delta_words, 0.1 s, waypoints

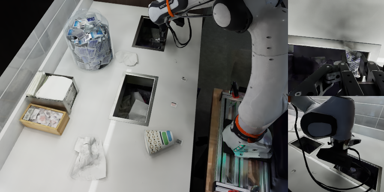R 101 870 951, 0 100 2, -8 2 -100, 25. Camera 905, 0 84 55, 100 0 0

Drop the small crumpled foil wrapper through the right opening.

R left 33 up 4 away 41 tipnear 1 cw 3 tipright 1 close 11
